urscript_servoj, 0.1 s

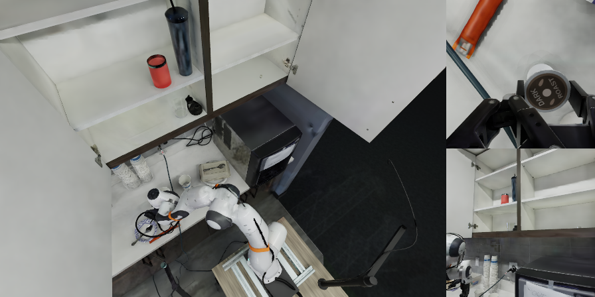R joints 22 40 14 -99 -16 139 99, 554 377 66, 2 -1 -100, 82 57 1, 50. Camera -36 291 1530, 47 -30 -83, -53 -85 0
servoj([0.3772, 0.6970, 0.2481, -1.7366, -0.2722, 2.4174, 1.7296])
rq_move(109)

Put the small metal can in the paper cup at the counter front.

servoj([0.3722, 0.6970, 0.2554, -1.7220, -0.2522, 2.3901, 1.7214])
rq_move(140)
